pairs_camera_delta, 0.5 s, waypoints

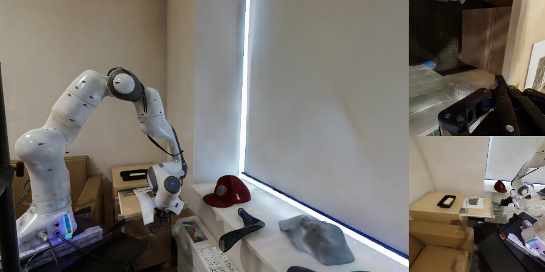R -241 403 1029, -33 62 71, -34 -78 53, 0. Camera 521, 2 -99 -12

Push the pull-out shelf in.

position x=-18 y=+21 z=+35 rotation rx=+7.0 ry=+1.0 rz=+5.3 grip=-1
